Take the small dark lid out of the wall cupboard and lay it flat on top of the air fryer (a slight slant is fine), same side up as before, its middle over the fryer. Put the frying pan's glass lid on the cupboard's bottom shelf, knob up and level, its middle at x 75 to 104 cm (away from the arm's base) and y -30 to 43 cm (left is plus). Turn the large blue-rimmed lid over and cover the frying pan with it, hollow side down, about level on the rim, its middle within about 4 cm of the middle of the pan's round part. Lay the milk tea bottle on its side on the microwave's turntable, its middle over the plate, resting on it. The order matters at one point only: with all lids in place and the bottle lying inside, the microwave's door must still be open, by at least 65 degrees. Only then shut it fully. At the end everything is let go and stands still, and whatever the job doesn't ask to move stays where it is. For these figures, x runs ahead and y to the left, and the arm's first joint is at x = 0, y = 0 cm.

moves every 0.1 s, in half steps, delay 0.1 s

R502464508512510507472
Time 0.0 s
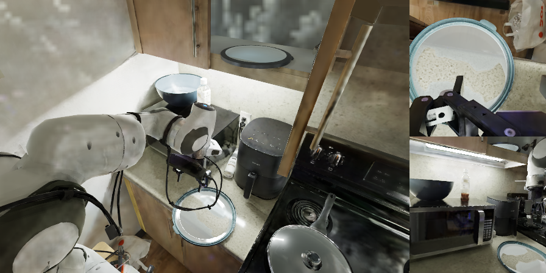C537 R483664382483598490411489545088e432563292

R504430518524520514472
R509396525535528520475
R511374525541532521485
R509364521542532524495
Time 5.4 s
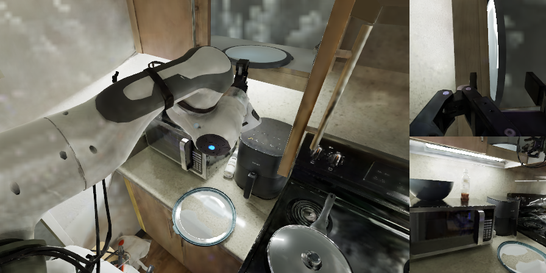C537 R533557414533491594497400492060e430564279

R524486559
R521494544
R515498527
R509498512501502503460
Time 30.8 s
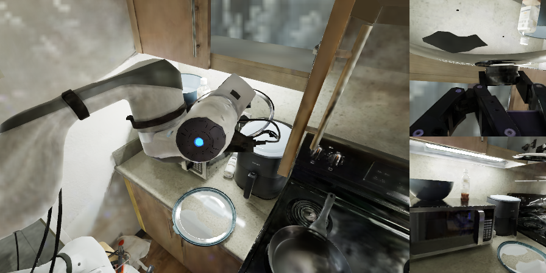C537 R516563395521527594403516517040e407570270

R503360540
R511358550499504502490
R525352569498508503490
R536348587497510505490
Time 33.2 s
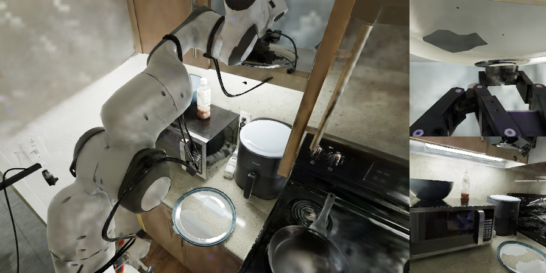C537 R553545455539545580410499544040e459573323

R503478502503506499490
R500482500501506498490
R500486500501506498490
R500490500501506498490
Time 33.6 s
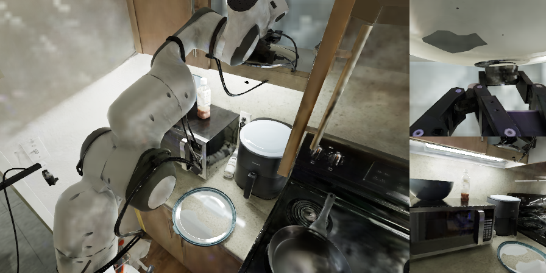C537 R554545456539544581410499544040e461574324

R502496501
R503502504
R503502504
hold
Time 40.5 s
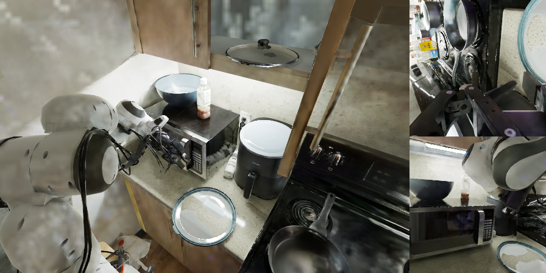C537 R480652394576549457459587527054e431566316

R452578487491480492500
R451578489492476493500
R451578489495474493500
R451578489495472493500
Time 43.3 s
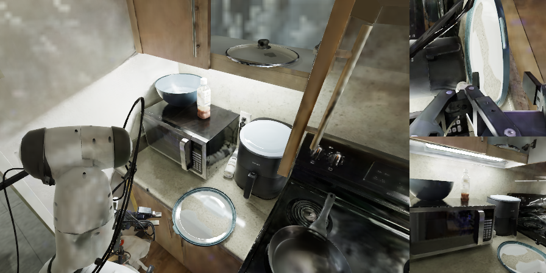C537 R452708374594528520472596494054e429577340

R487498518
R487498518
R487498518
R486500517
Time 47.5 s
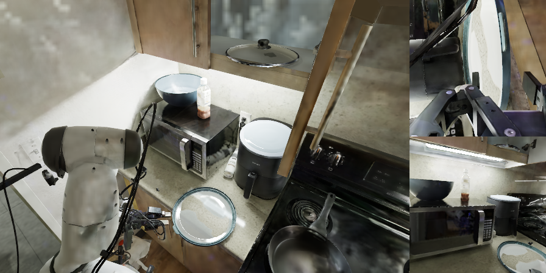C537 R461713378595526519475597494054e433582347

R517528514
R520528514
R518528513
R512526511
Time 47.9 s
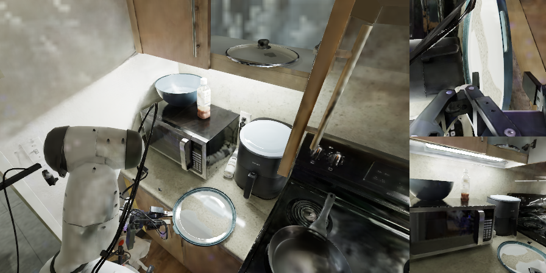C537 R464714379595526519475597494054e434582347

R506524510
R502524508
R500524509
R501524510
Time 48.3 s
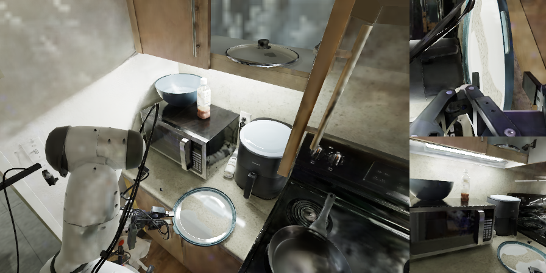C537 R464715379594526520474596494054e435583348

R501522507
R502516505
R500510504
R500502504
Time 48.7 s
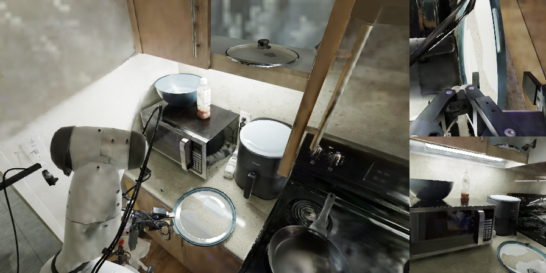C537 R465717380594528520473596495054e435584349

hold
R499494502
R500494500
R501494498
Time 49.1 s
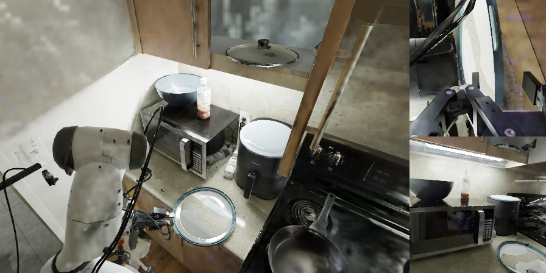C537 R465717380594528520473596495054e436585350

R501494498
R501494498
R501494498
R501494498
R501494498
R501494498
R501494498
R501494498
R501494498
R501494498
R501496498
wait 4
R514504503
R530508503
R529508505
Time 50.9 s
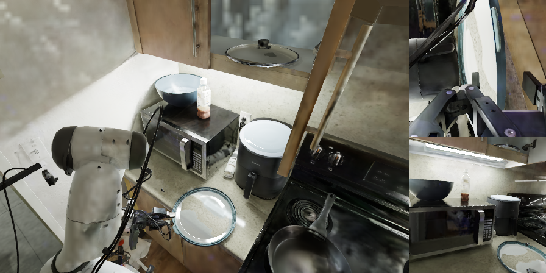C537 R466717380594527520474596495054e436585349

R523508504
R512508502501500503460
R505510503501500503460
R503510504501498503460
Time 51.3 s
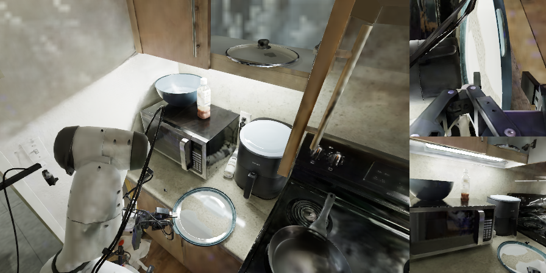C537 R468717380595526520474597495037e437585349

R503510502501500503460
R503510499501500503468
R501510498500500504478
R500508500501500503488
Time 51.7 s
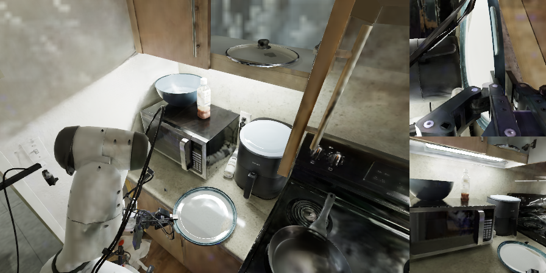C537 R469717381594526520474596495012e437585349

R498506499501502503488
R498506499499502502488
R498504499
R498504499
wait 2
R500458500494504494490
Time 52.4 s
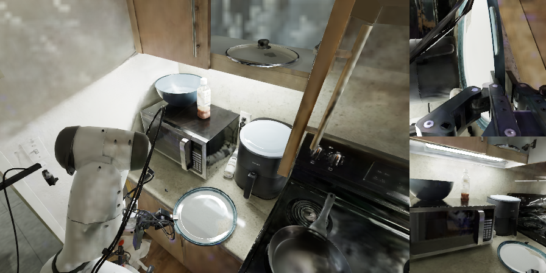C537 R469717380594527519474596494012e436583347

R501416498490508490490
R506382497474514485490
R509358500461516483490
R514362499453518485490
R518376496450520488490
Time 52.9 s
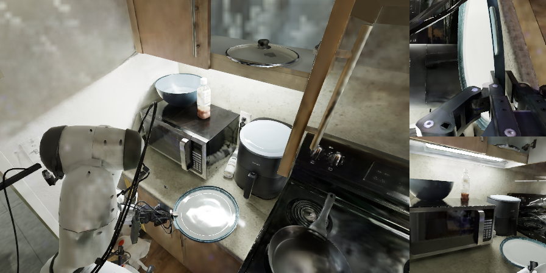C537 R470703380597524506478595480012e434577339

R524392490446520490490
R531400485443518491490
R538402482440518492490
R542398478440516492490
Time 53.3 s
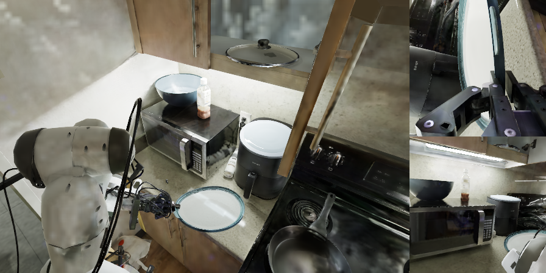C537 R474693379597523494477589460012e433572331

R544396474440516492490
R545394473440516492490
R548392472439516493490
R549392470439516493490
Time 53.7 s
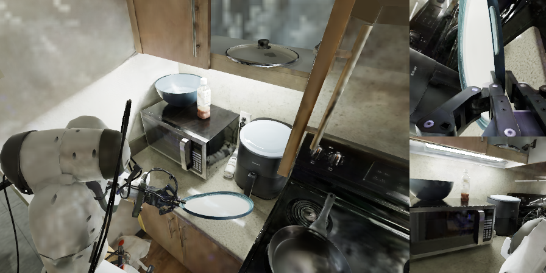C537 R482682376597518482475574438012e433569326

R549392470438516495490
R550392468438516495490
R550392468439518498490
R550390468439518498490
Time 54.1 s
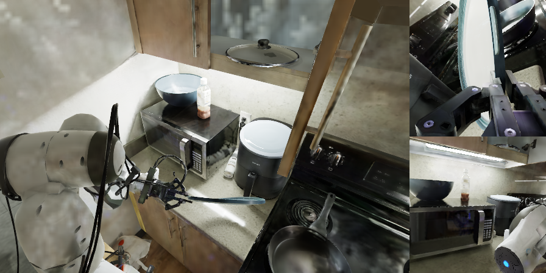C537 R491669372595510471470550419012e432567320

R550392468439516498490
R552392469439516498490
R553398470439514498490
R554402473439512498490
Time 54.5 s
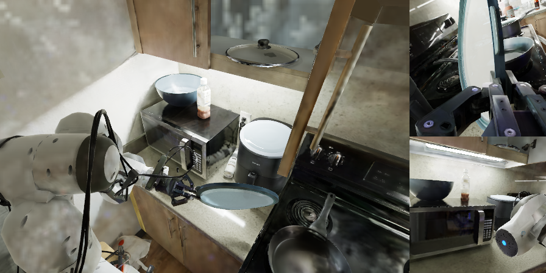C537 R499659368593504464464528411012e432566316

R554410473438512500490
R554416473438512500490
R552424472437512501490
R553430470437510501490
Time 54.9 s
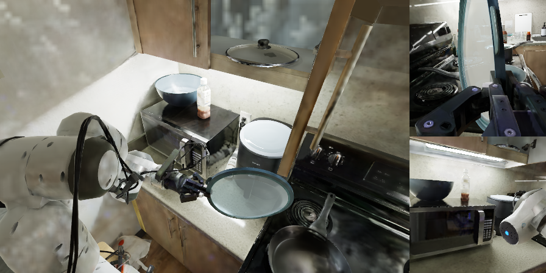C537 R508651364591496459459501409012e433565314

R553438468439510502490
R552444465439510502490
R550452464438510504490
R548458463440510505490
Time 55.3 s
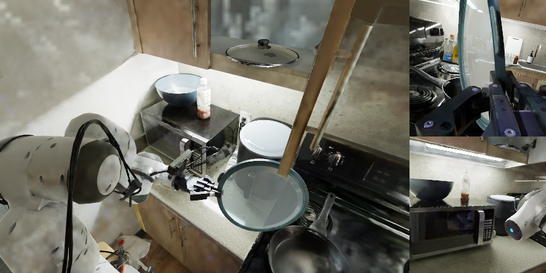C537 R518646359590488457456470416012e435565314

R548468463439510507490
R550476464438510509490
R552490465439510511490
R554502466440510512490
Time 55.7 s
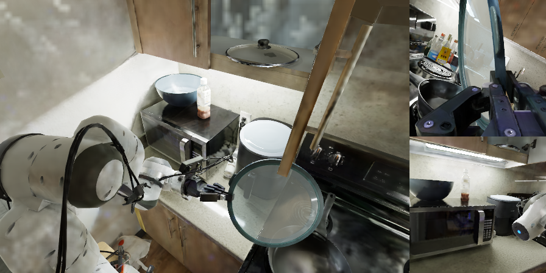C537 R526645354589483457455447428012e438565314

R556518470441508515490
R558528471442508518490
R558538471442508518490
R558542471442510518490
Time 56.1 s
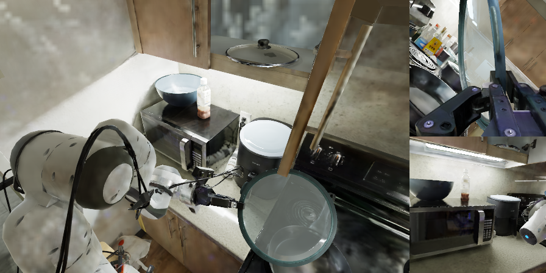C537 R535650348589480458459426447012e443567317

R558546471441510520490
R558548471443510521490
R559550473443510521490
R560552474443510521490
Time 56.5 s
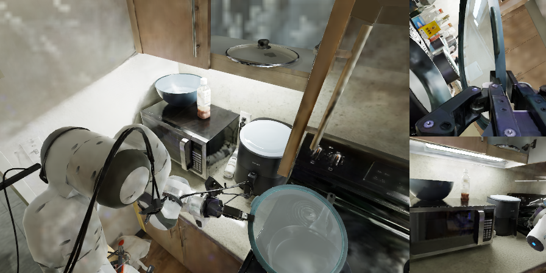C537 R543659342589480459467410471012e450570321

R561554477445510520490
R562558480447510521490
R555564487455508518490
R547566494463506516490
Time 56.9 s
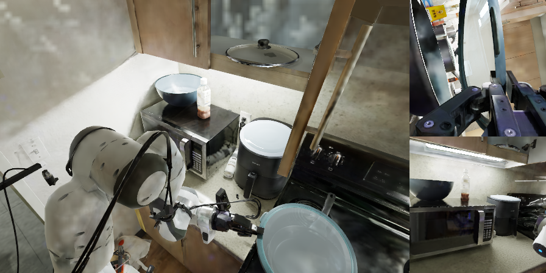C537 R551669336590481460478403495012e458574325

R535548503474504510490
R524542511483502509490
R516538516490500506490
R512534516494500506490
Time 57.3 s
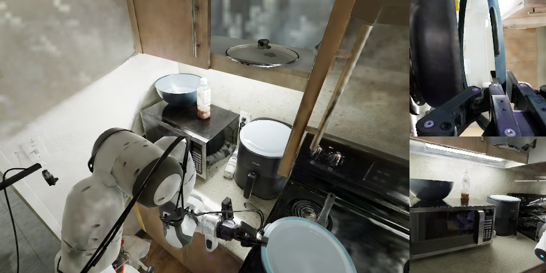C537 R554678335590485460485401503012e463578329

R510522515
R508524514
R509524512497500505490
R508526511
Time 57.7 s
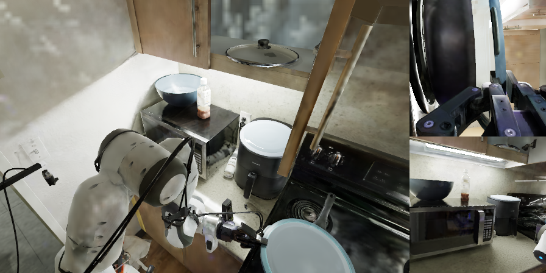C537 R554682335591486460487401504012e465580331

R509526509499500506490
R507522508
R507522508500500504490
R507526508502500505490
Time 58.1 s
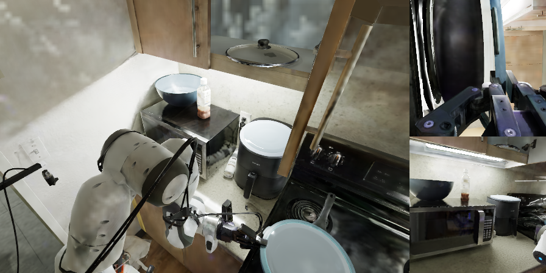C537 R554684336591487460488401504013e466580331

R508526507502500505490
R508524507
R506518506
R506514506
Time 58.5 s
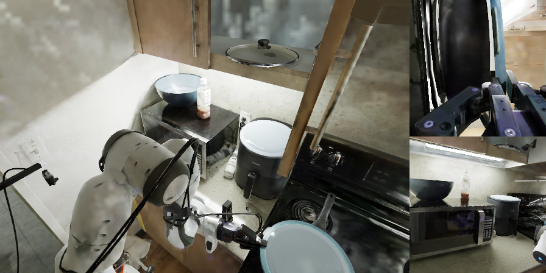C537 R555685336591489460489401503013e466581332

R506514506
R506514506501500503532
R504512505501500503532
R504508505499500502531
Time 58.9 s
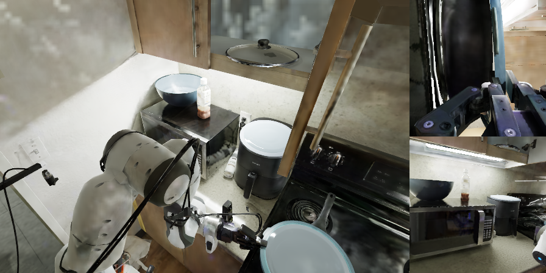C537 R555688336591491460491400503023e467581332

R503494504499500497522
R502490505497500496513
R501488503
R497492501
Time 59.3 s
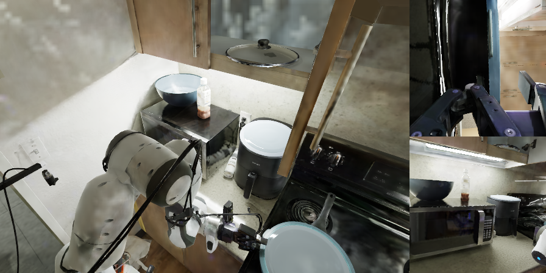C537 R556688336591491460491400503045e468582332

R497492501
R497492501
R497492501
R497494501
R497496501
R496496503
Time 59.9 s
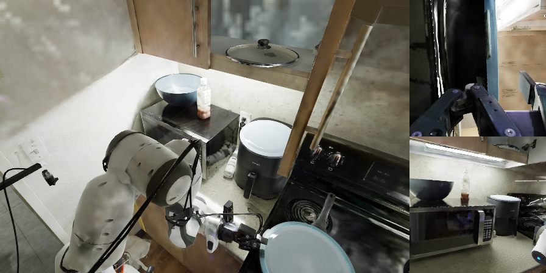C537 R556687336591490460490401503045e468582332

R496498503
R496500503
hold
hold
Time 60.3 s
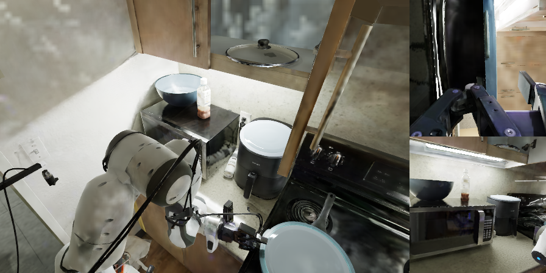C537 R556687337591489460490401504045e467582333

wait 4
R472496509
R444492521
R425486536504502505500
R413480545508504507500
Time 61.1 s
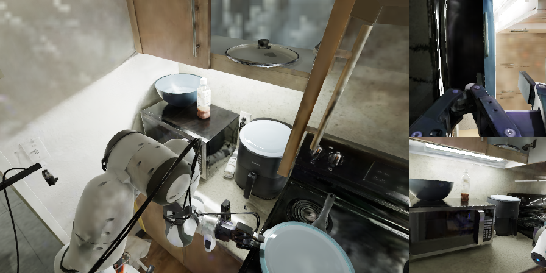C537 R551688340591490461491401504045e465581333

R420464552513506514500
R430452555517508519500
R437436563524510527525
R437426570529510535525
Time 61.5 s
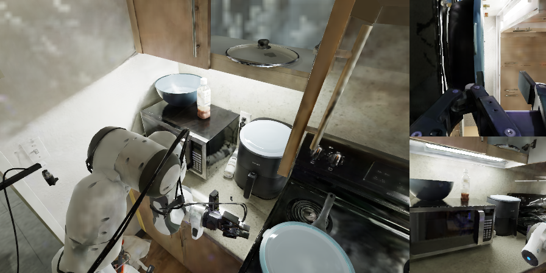C537 R539684349591497459497400499047e457577331

R432412584533510539522
R428402595537508541513
R425398605538508542500
R423398608538506542500
